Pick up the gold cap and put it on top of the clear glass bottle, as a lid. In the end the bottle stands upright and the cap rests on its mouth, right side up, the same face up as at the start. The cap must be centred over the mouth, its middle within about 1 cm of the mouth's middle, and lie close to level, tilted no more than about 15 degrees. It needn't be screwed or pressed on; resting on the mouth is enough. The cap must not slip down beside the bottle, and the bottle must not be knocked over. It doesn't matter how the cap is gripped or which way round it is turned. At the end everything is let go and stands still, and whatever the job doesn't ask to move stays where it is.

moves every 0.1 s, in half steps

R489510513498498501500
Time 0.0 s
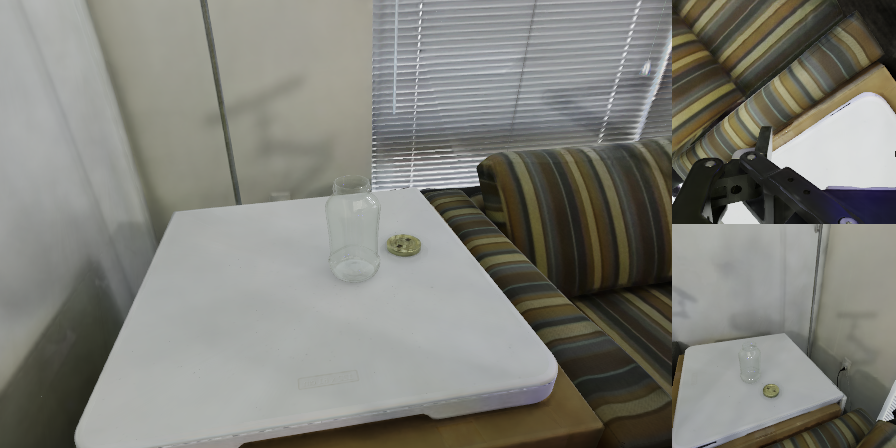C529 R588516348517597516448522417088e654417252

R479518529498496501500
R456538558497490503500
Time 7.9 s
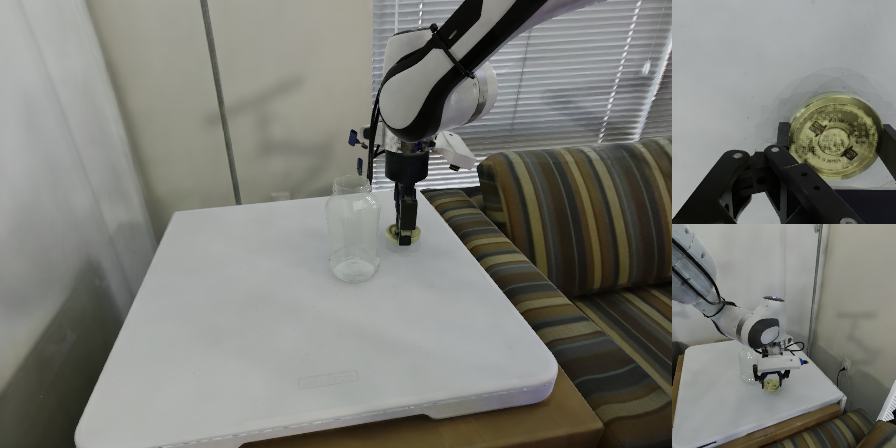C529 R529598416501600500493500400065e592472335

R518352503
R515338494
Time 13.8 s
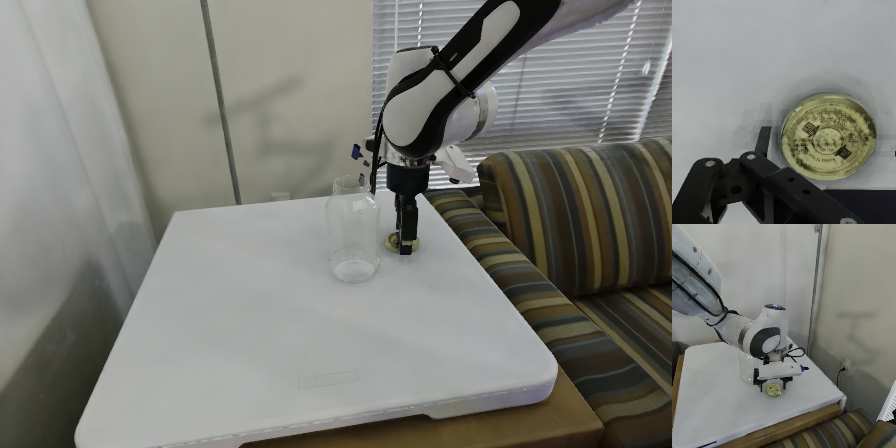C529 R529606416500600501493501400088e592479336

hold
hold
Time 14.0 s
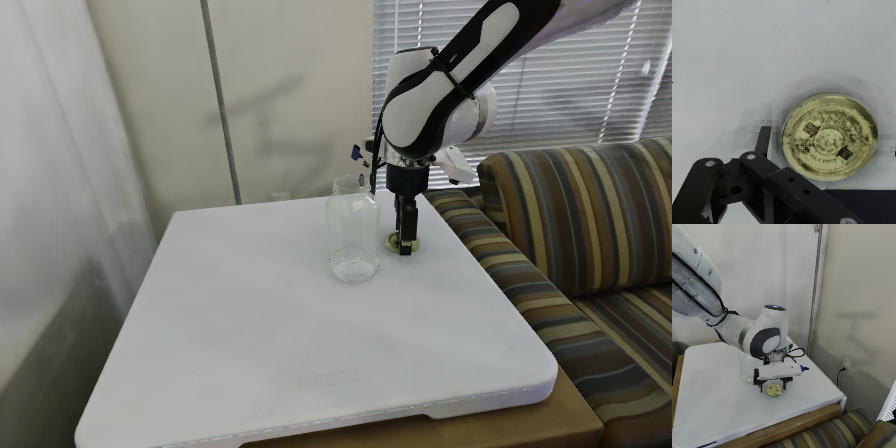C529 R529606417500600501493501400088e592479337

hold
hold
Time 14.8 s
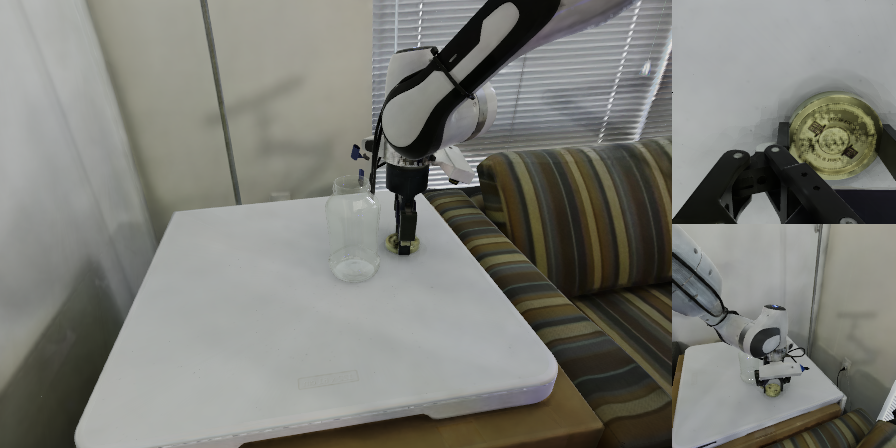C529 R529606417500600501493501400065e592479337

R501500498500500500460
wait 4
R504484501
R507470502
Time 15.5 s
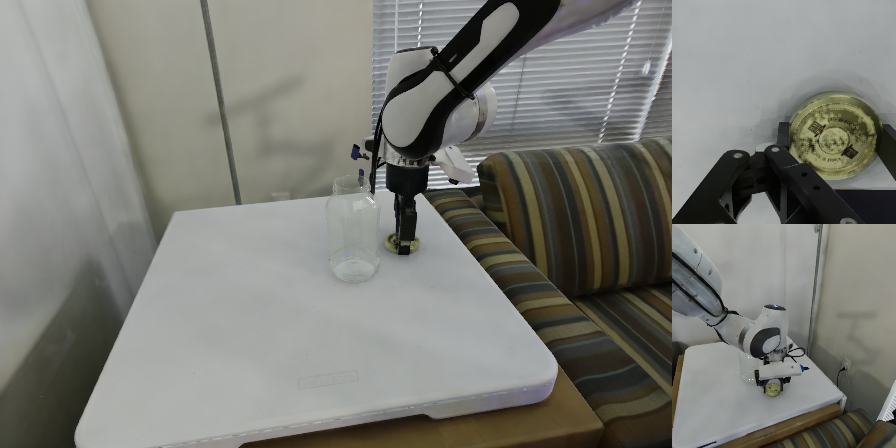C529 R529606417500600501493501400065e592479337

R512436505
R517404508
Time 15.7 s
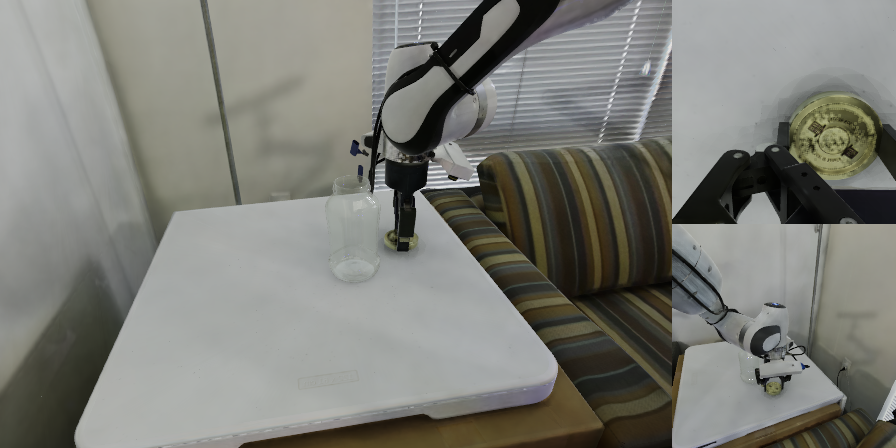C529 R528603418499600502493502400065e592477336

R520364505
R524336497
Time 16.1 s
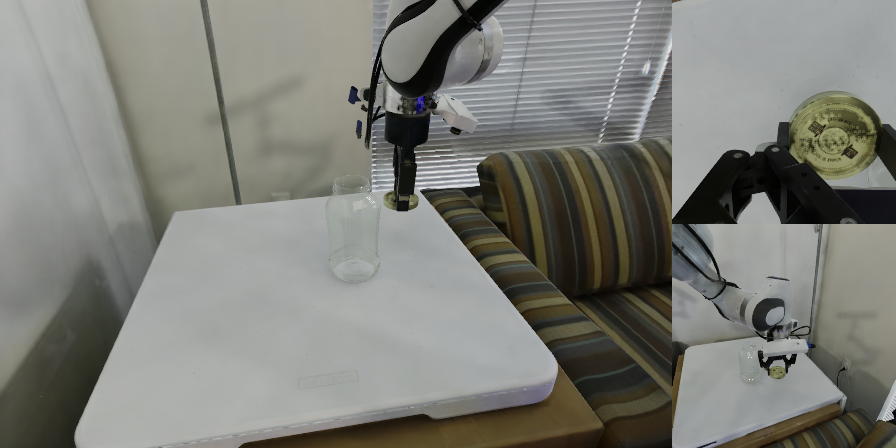C529 R528582421499600504493504400065e594465333

R488326451493500496490
R472338439493500498490
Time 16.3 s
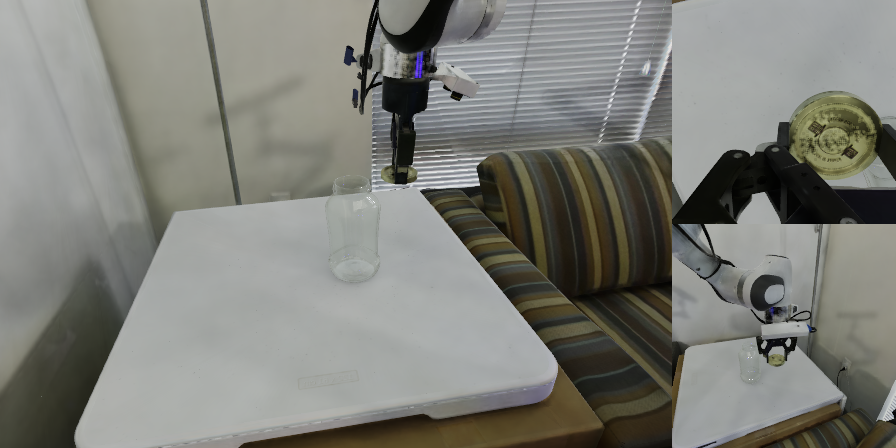C529 R526569419499600504494503400065e596458331

R450360420493502498490
R432380407495504495490
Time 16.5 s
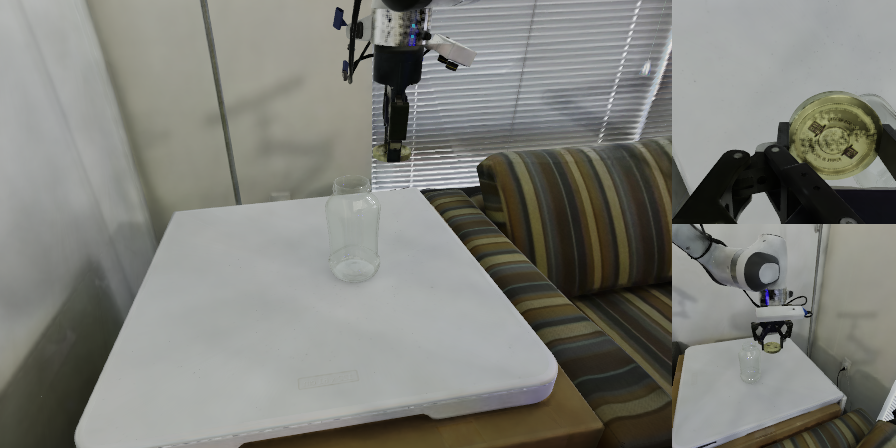C529 R521558415498600503495503400065e596453327

R422416401495504495490
R419446404495506495490
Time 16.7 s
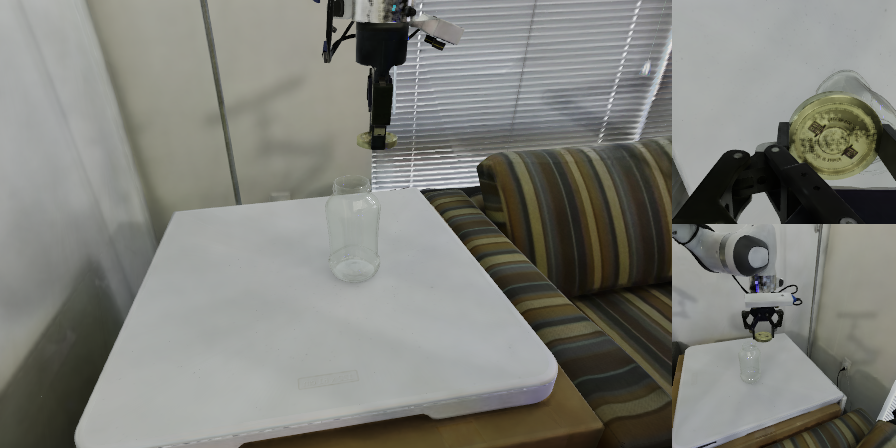C529 R513551408498600503496502400065e594450324

R432476422496506495490
R445494439496506495490
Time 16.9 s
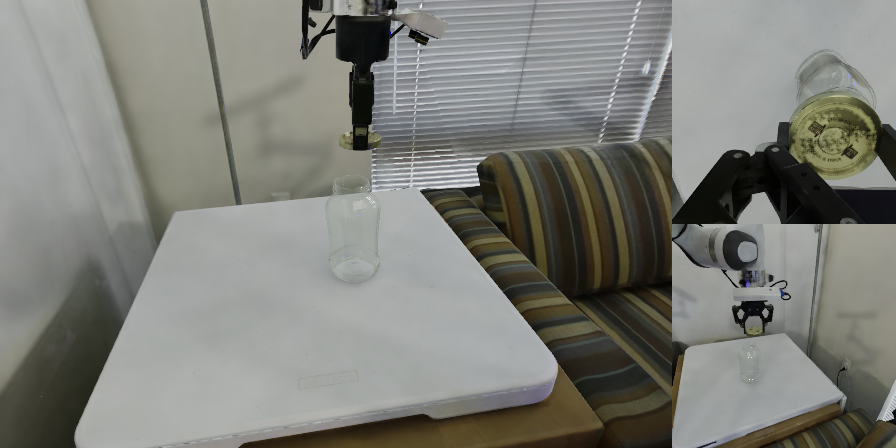C529 R507550401498600502496502400065e592449321

R466502462496506495490
R479502477496506495490
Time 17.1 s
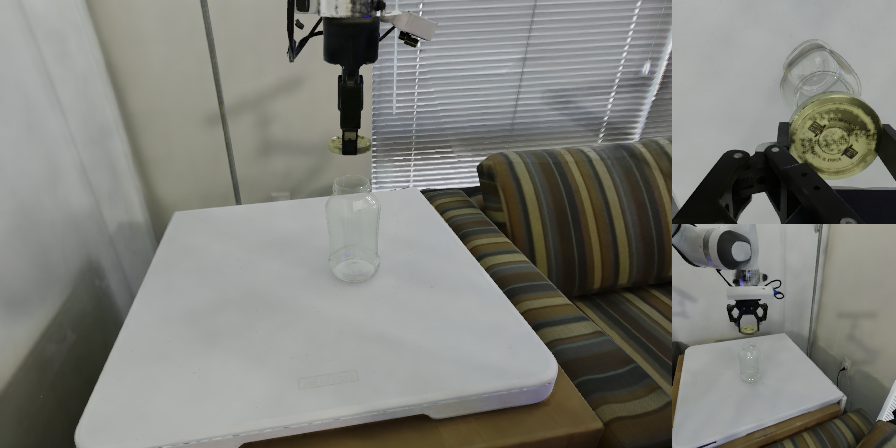C529 R504550397498600502496502400065e591449320

R492502492499506496490
R498502501499506496490
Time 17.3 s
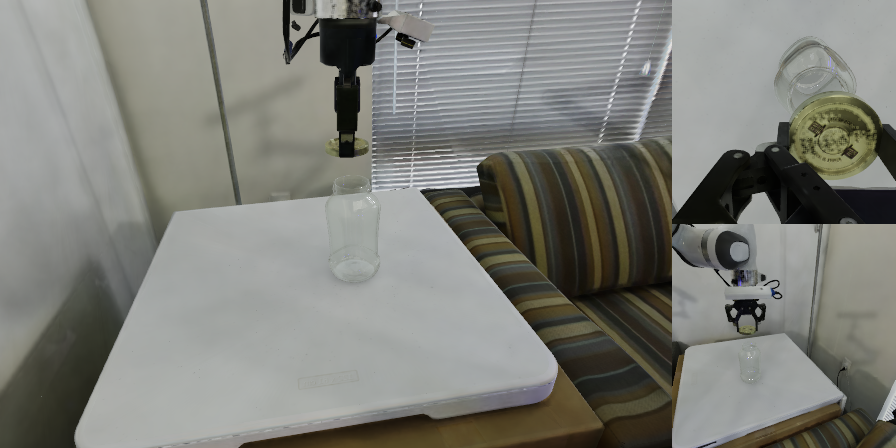C529 R503550396498600502496502400065e590449320

R501500502499506496490
R501500504499506496490
R501498504499506496490
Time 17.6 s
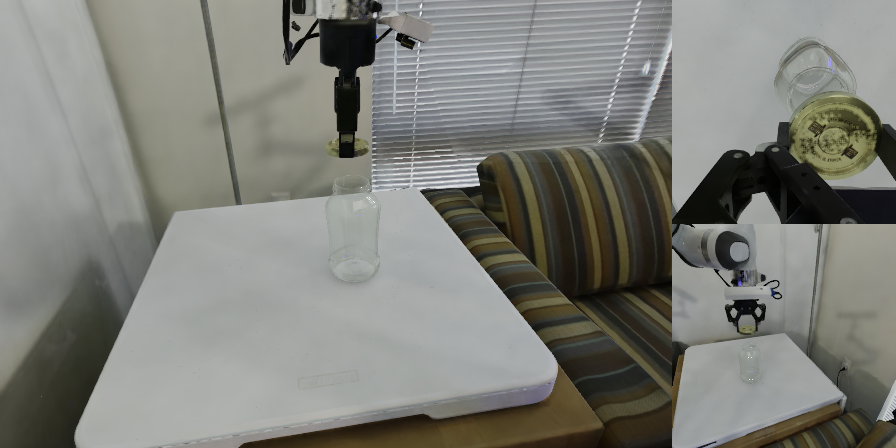C529 R503550396499600502495502400065e590449320

R501498504499506496490
R499498502497506497490
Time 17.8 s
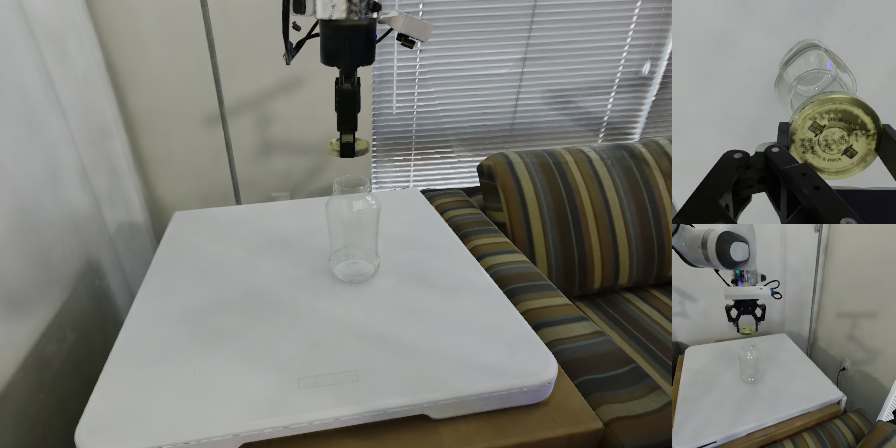C529 R503550396499600502494502400065e590450320

R497498503
R497500503
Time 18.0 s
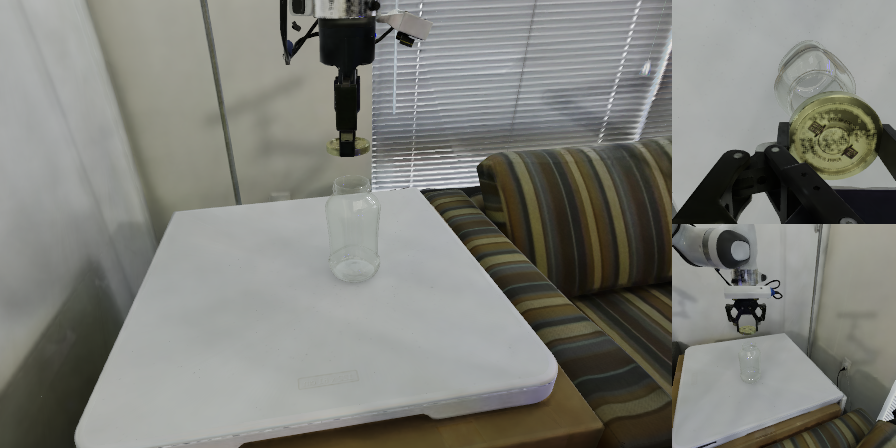C529 R503550396500600501493501400065e590450320

R496500501
hold
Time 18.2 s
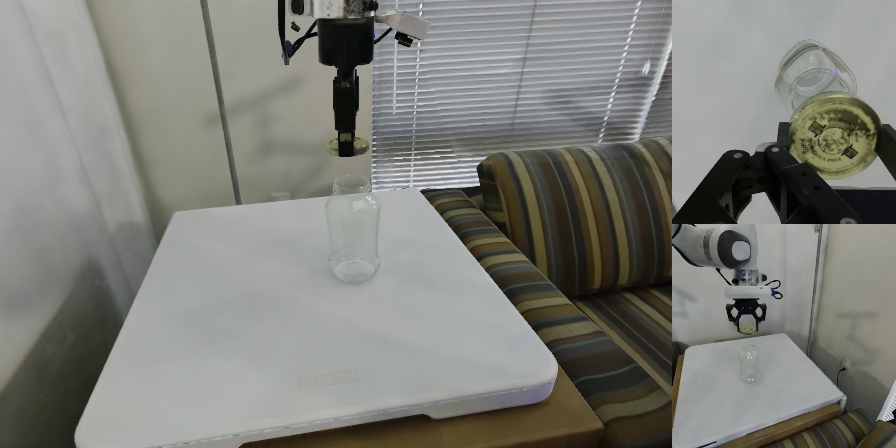C529 R503550397500600501492501400065e590451320

hold
hold
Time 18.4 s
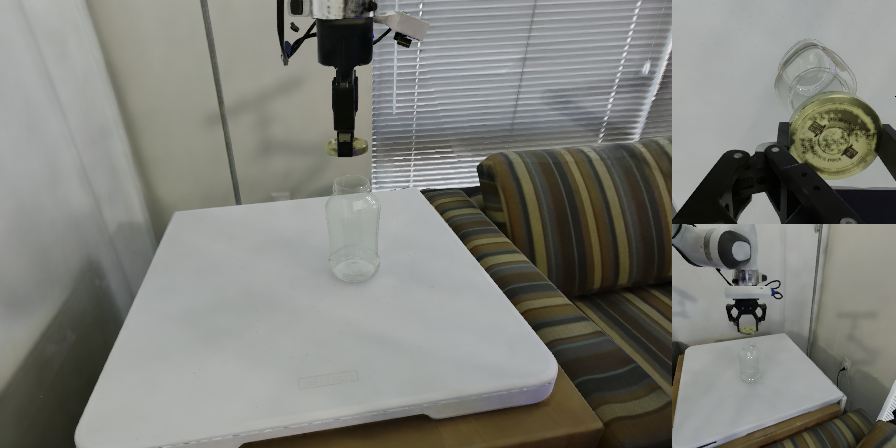C529 R503550397500600501492501400065e589451320

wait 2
R506512500
R513524501
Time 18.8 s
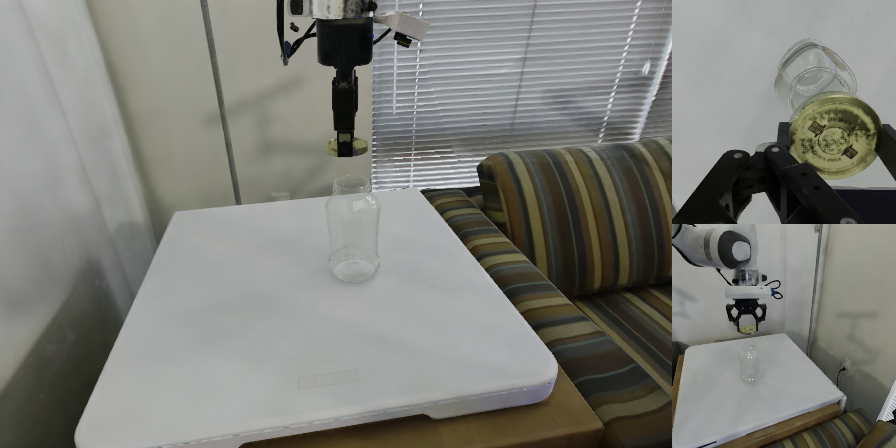C529 R503550397500600500492500400065e589451320

R513542503
R513552503
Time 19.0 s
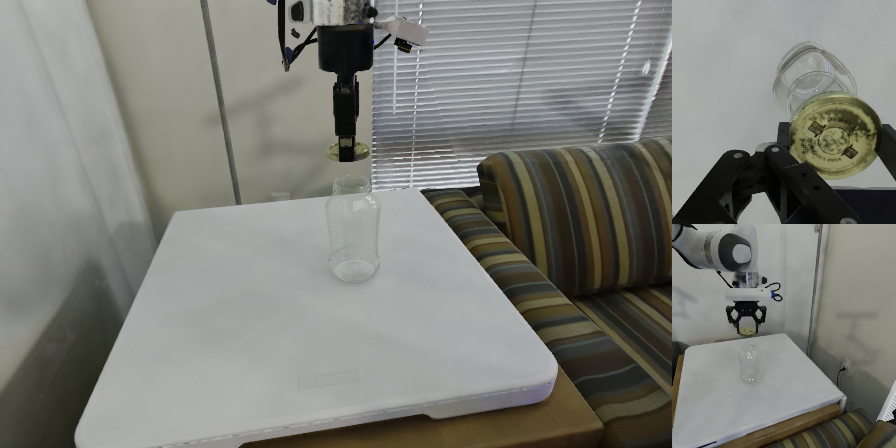C529 R503553396501600500492500400065e589452321

R509550504
R507544504
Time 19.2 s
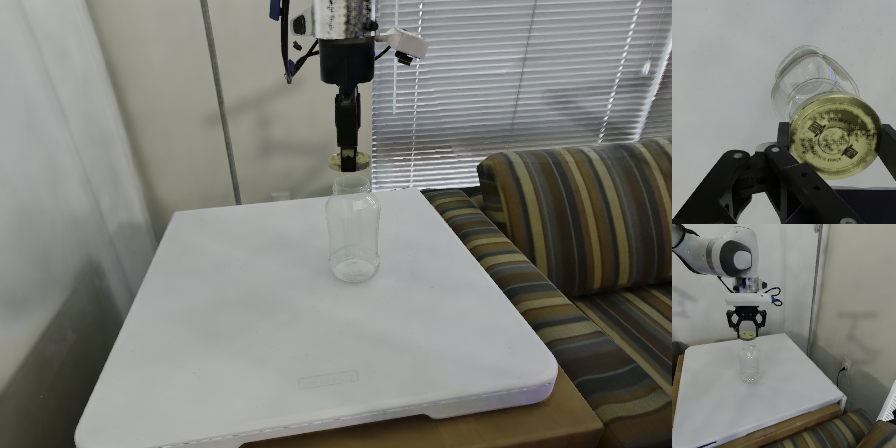C529 R504557396502600499492499400065e589453321

R505538505
R505528505
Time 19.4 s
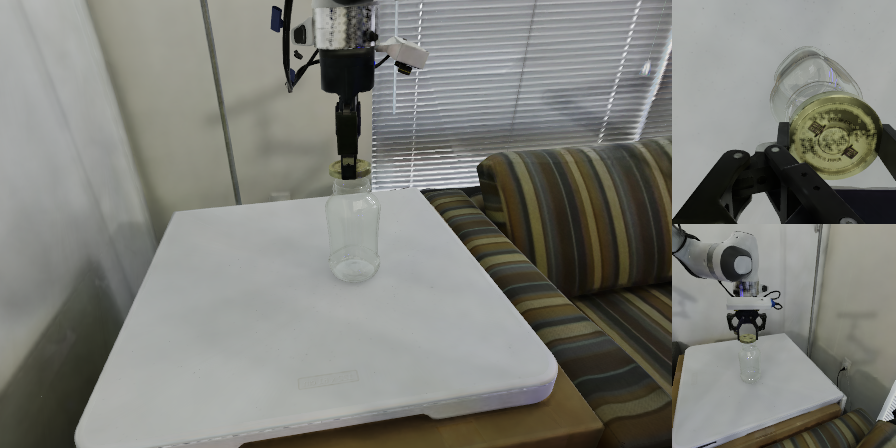C529 R504559396502600499492499400065e588454322

R505524505
R505522505
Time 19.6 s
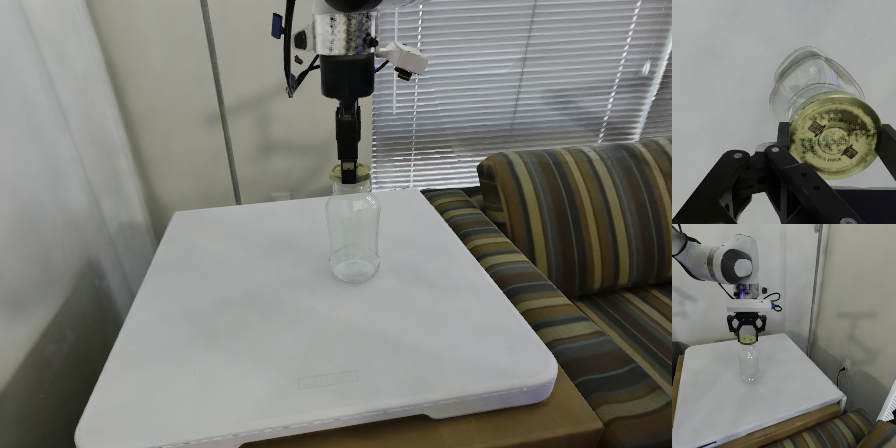C529 R504561396502600499492499400065e588455322

R505518505
R505518505
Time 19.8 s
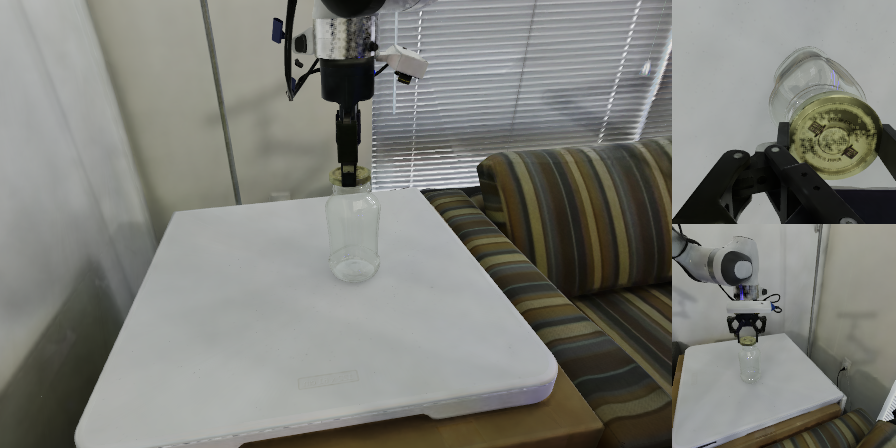C529 R504562396502600499492499400065e588456322

R505518505
R505518505
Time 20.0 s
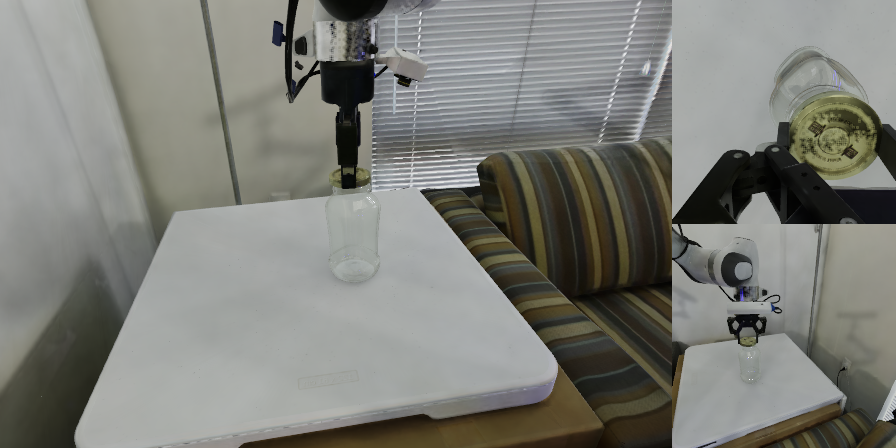C529 R504562396502600499492499400065e588456323

R505518505
R507518502
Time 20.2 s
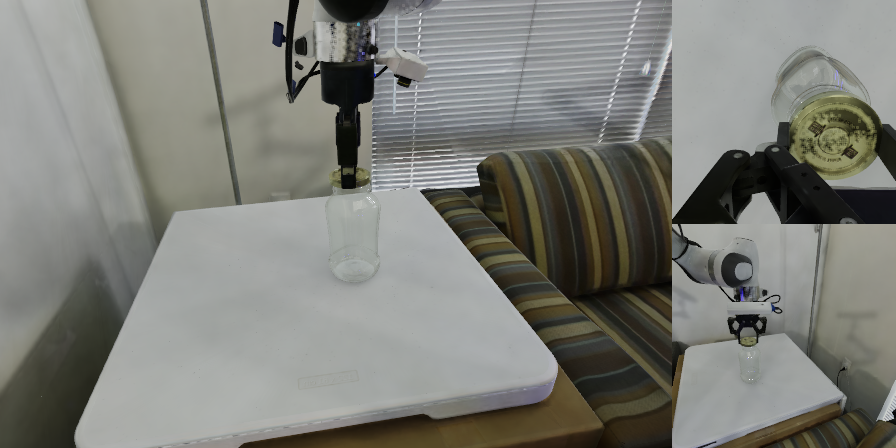C529 R504563397501600500492500400065e588456323

R507518502
R506516500
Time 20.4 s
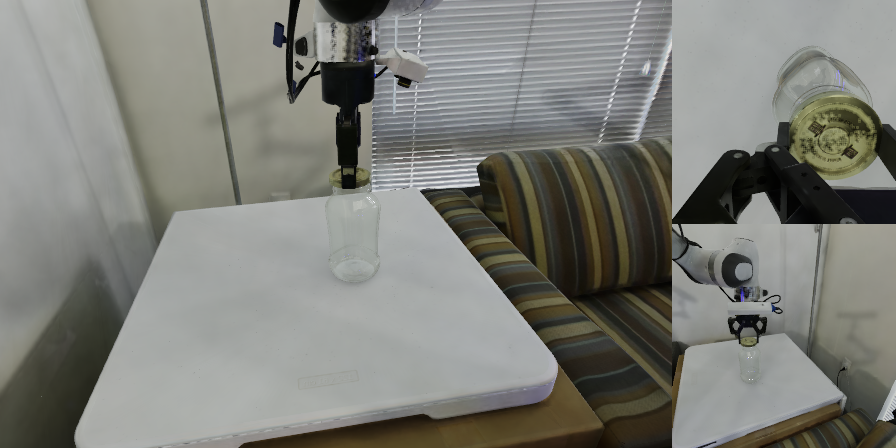C529 R504563397501600500492500400065e588456323

R506516498
R506516498
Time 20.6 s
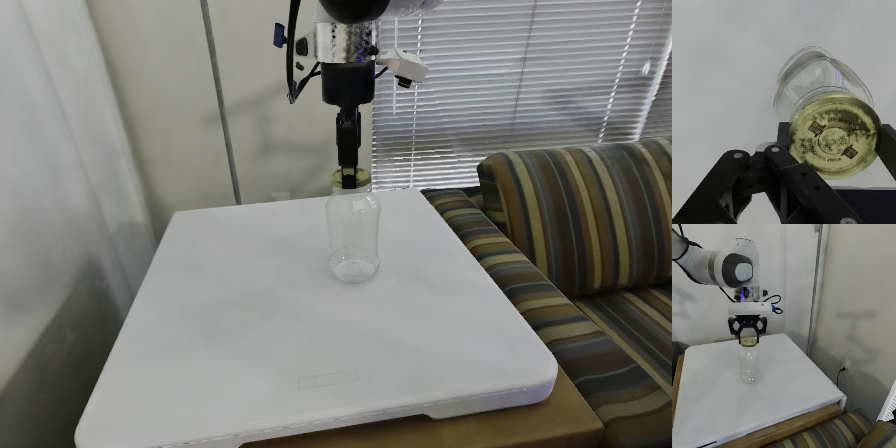C529 R504563397501600500492500400065e588456323

R506516498
R504512499
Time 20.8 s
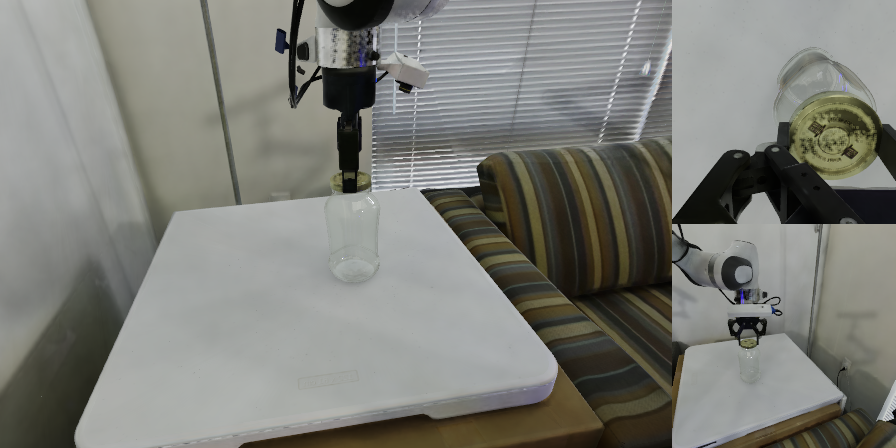C529 R504565397501600500492500400065e588456323

R504504501
R502496501
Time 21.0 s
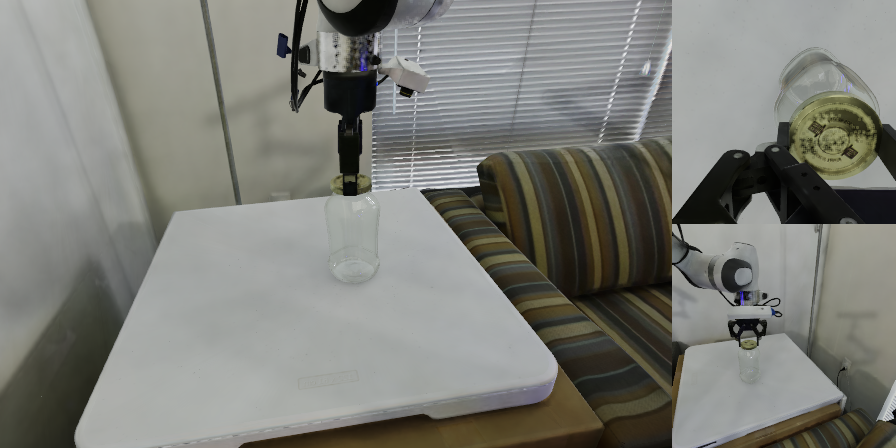C529 R504566397500600501492501400065e588456323

R504494499
R504494499
R504494499
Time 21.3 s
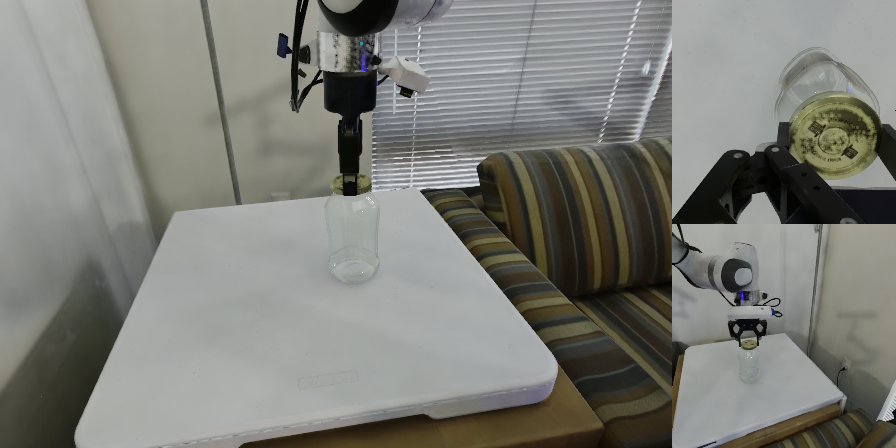C529 R504566397500600501492501400065e588456323

R504494499
R504494499
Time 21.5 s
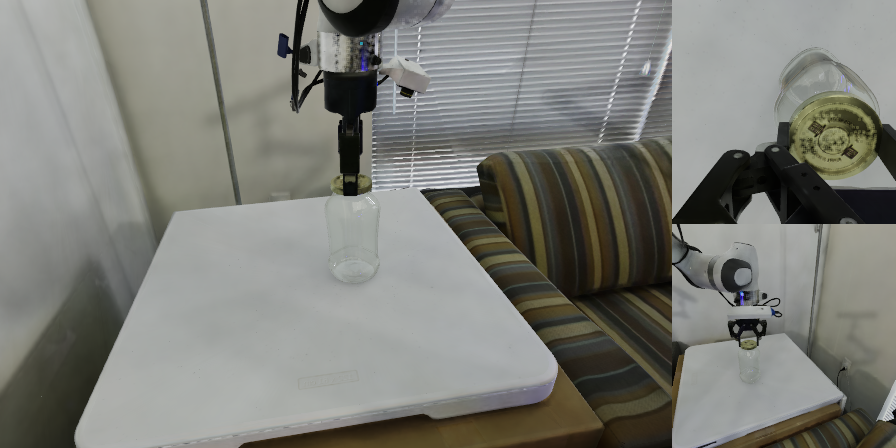C529 R504566397500600501492501400065e588456323

R502494499
R502494499
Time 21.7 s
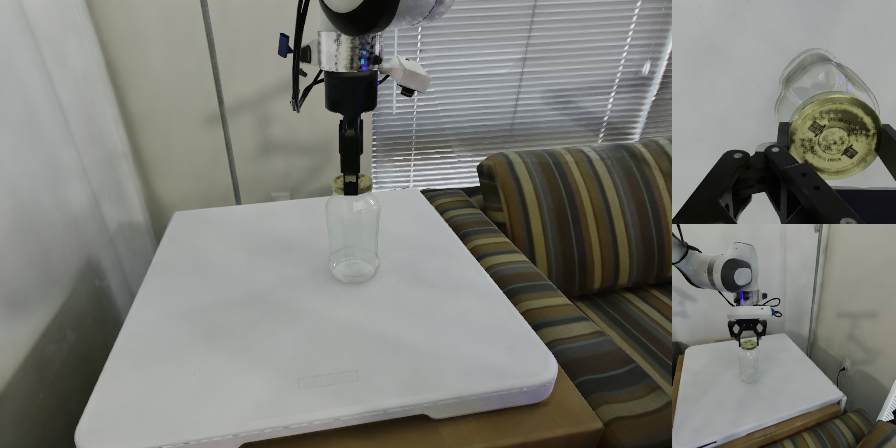C529 R505565397500600501492501400065e588456323

R500494500
hold
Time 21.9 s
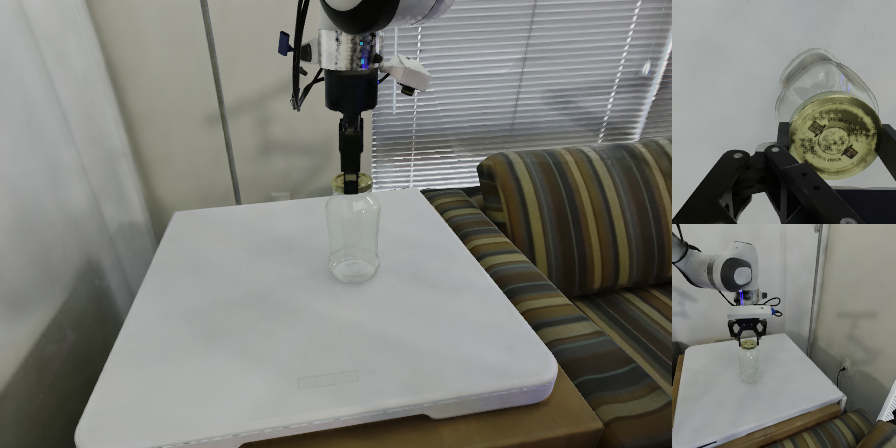C529 R505565397500600501492501400065e588455323

hold
hold
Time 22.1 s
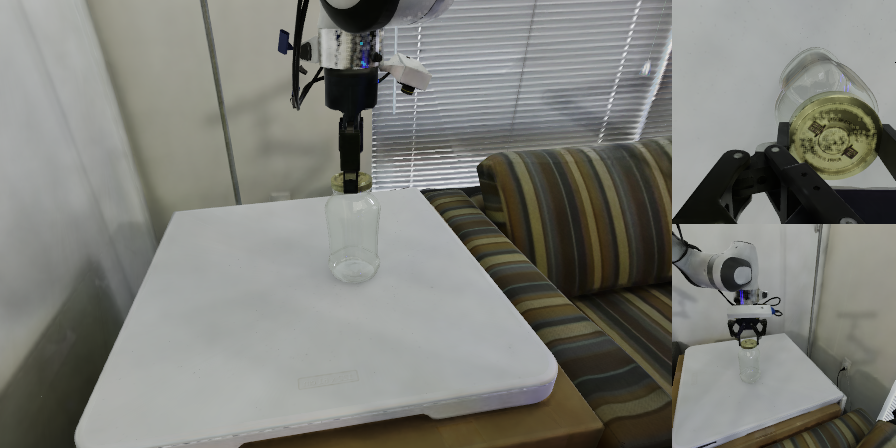C529 R504565397500600501492501400065e588455323

R502502499500498500523
R502502499500498500523
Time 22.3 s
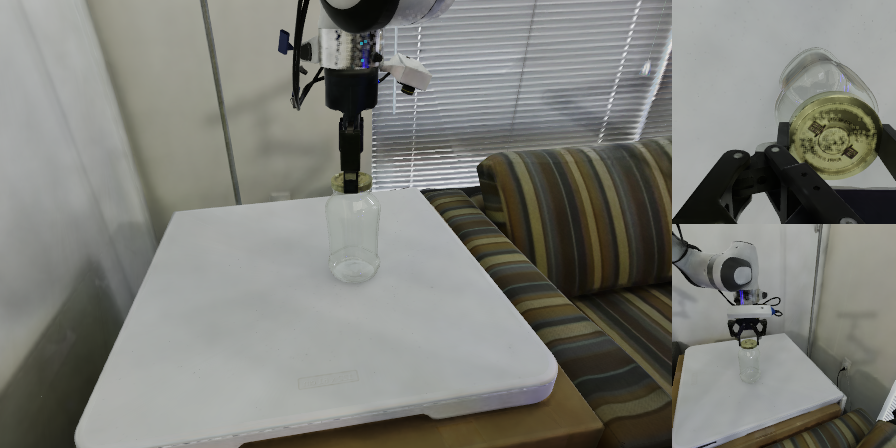C529 R505565397500600501492501400068e588455323

R500502500500498500523
R499500498500498500516
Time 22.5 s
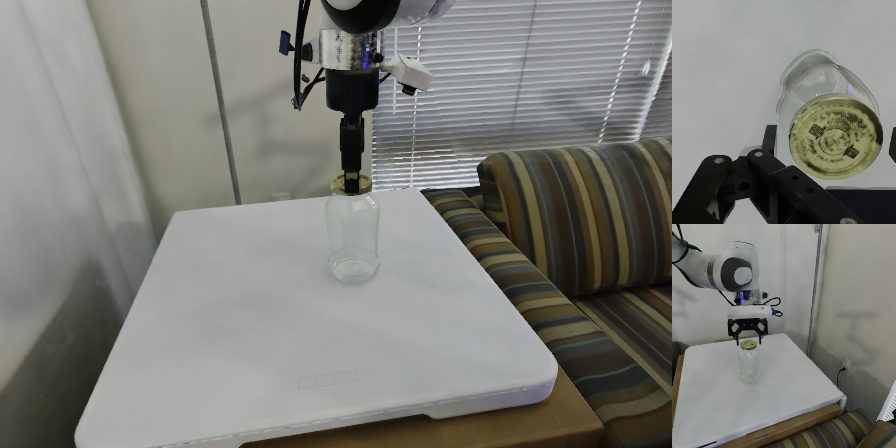C529 R505565397500600501493501400085e588455323

R498500499500500500507
hold
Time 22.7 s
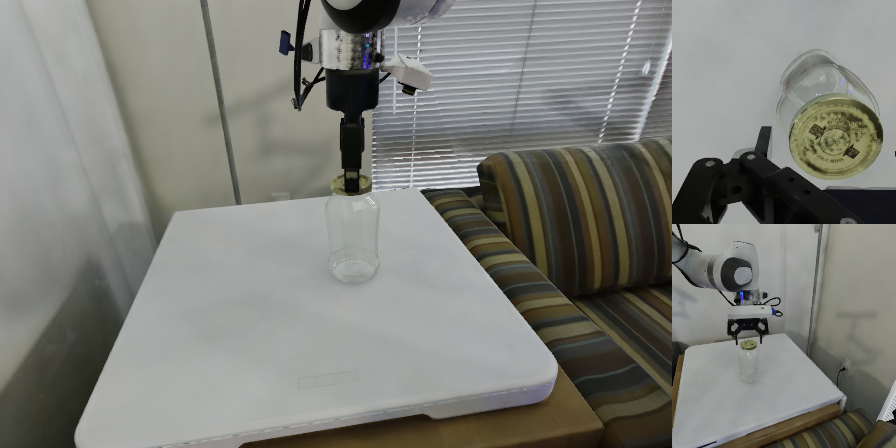C529 R505565397500600501493501400088e588455323

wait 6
R498484499
R498470499
R498440499
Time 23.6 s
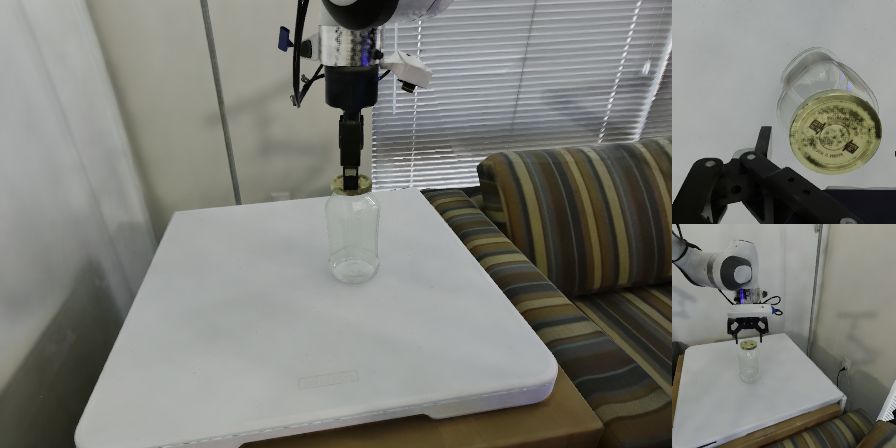C529 R504563397500600501493501400088e589454322

R501418498
R503406495
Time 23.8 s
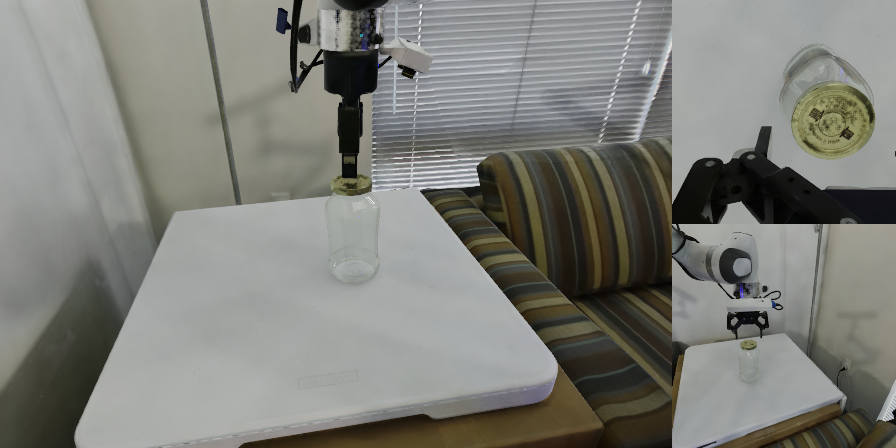C529 R504557397499600502493502400088e589452321

R503404495
R503424495
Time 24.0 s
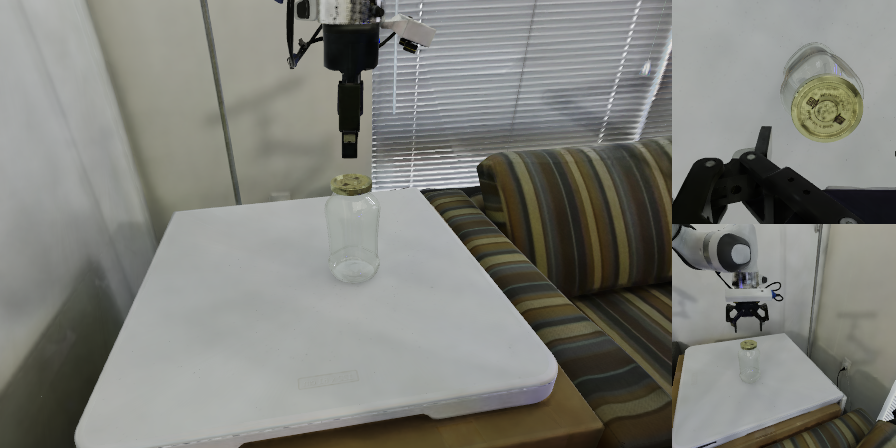C529 R505550397499600502493502400088e591449320

R501446498
R499472498
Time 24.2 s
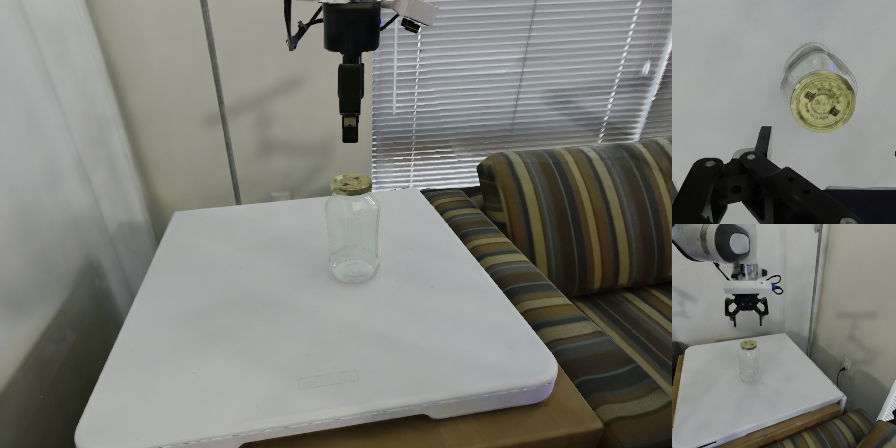C529 R505545397499600502492502400088e592447319

R499490498
R498500501
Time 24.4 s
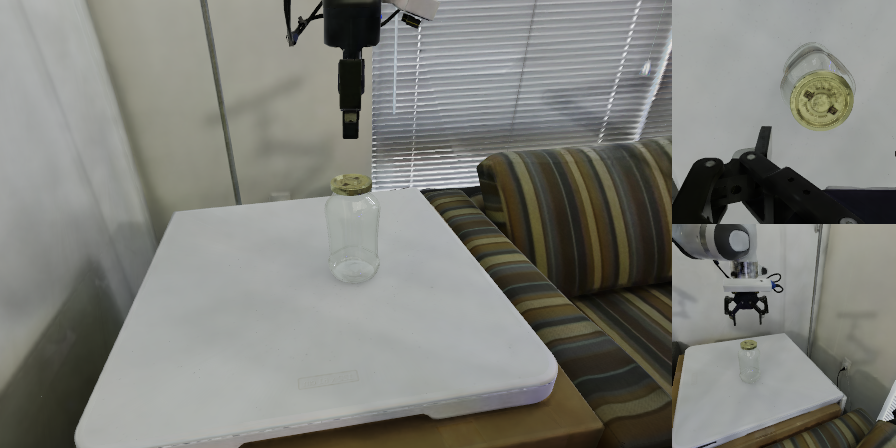C529 R505545397499600502492502400088e592447318

hold
hold
hold
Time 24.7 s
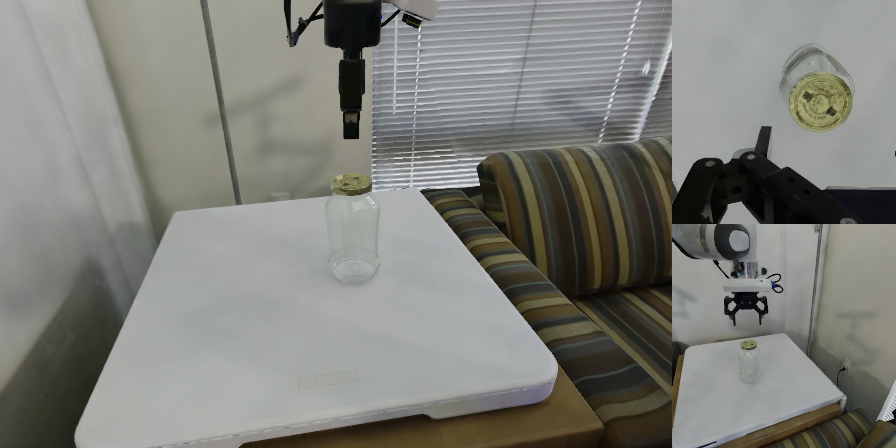C529 R505545396500600502492502400088e592447318

R496502501
R495502504
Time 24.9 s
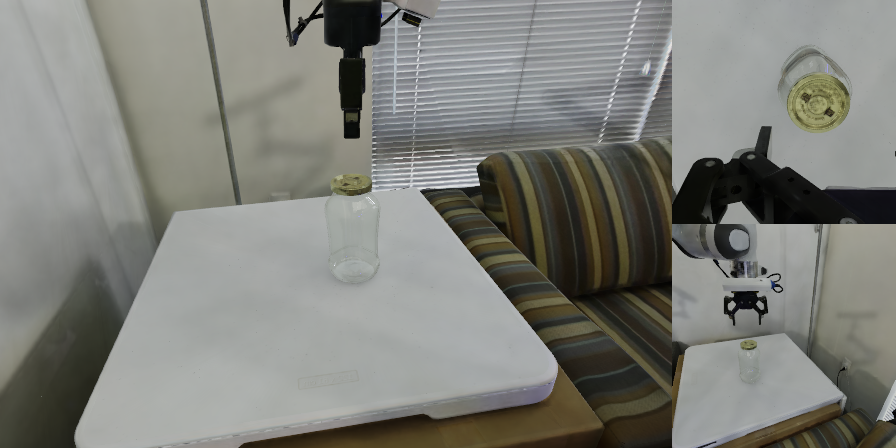C529 R505544396500600501493501400088e592447318

R493504506
R495504505
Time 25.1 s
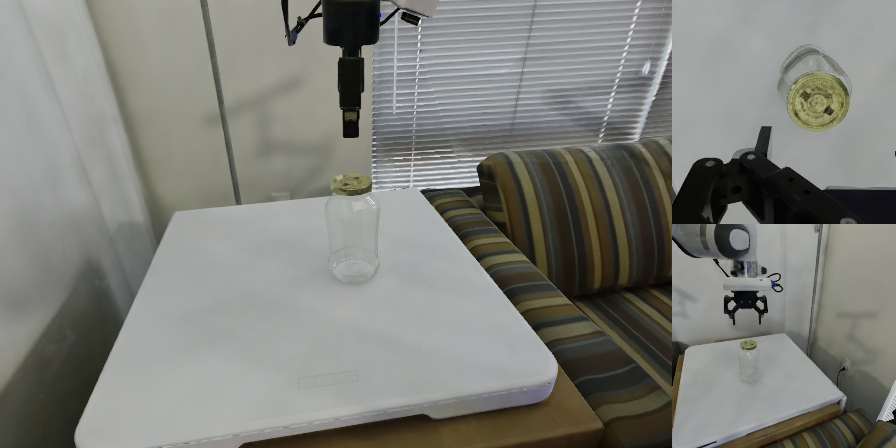C529 R505544396500600501493501400088e591447319

R497506505
R499504504
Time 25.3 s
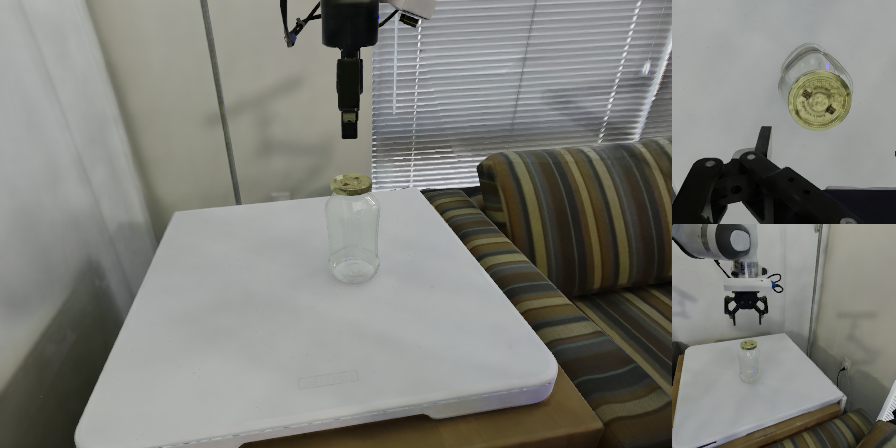C529 R505545397500600501493501400088e591448319

hold
hold
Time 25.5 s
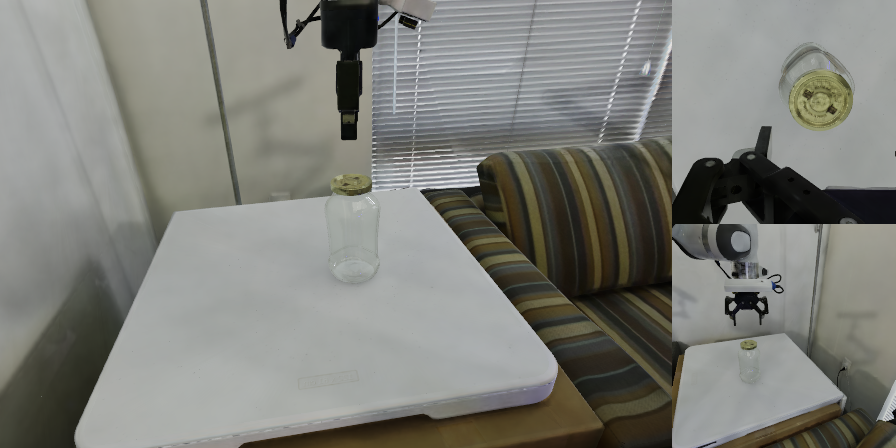C529 R504545397500600501492501400088e591448319

hold
hold
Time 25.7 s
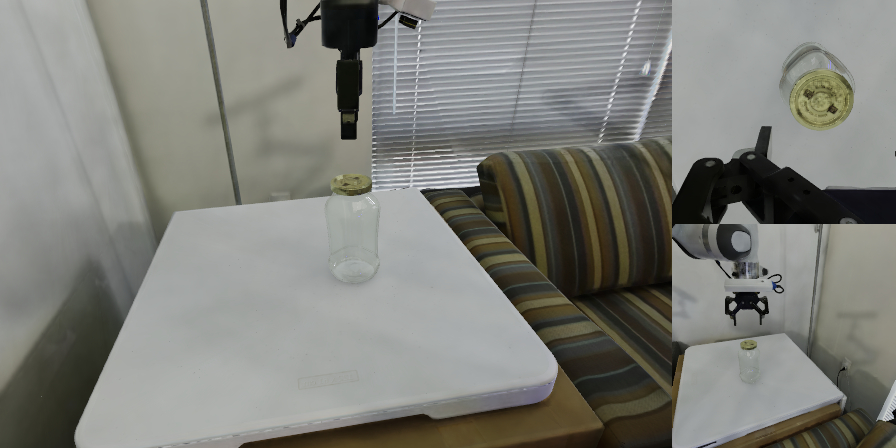C529 R504545397500600501492501400088e591448319

hold
hold
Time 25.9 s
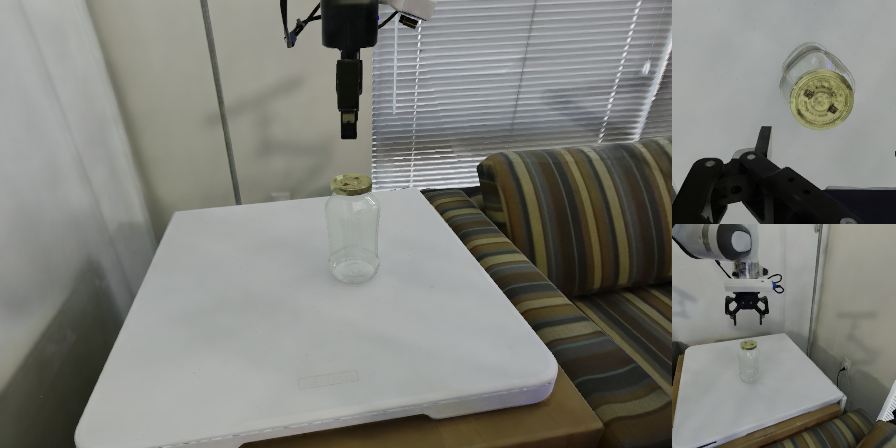C529 R504545397500600501492501400088e591448319

hold
hold
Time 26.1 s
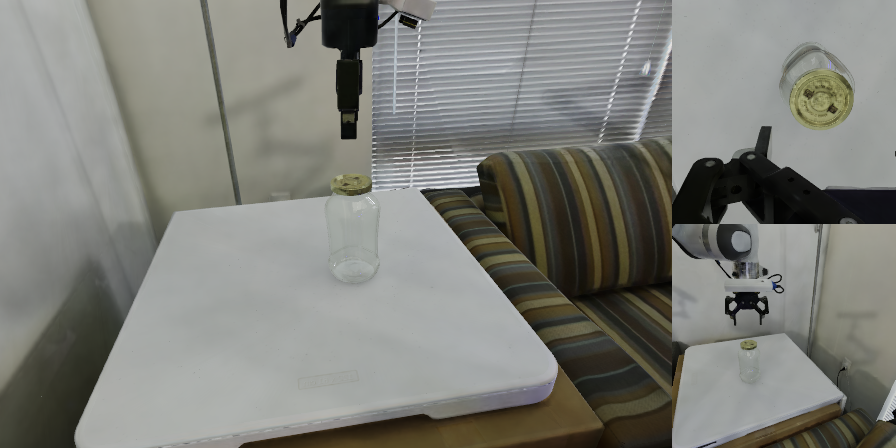C529 R504545397500600501492501400088e591448319

hold
hold
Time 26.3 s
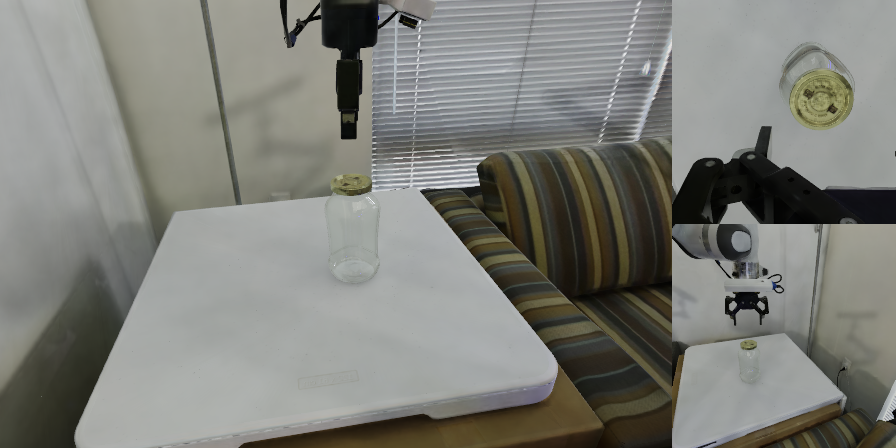C529 R504545397500600501492501400088e591448319

hold
hold
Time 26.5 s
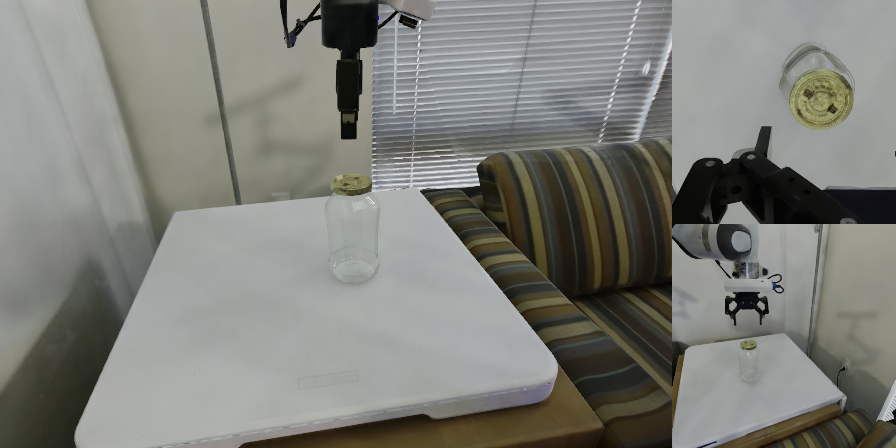C529 R504545397500600501492501400088e591448319

hold
hold
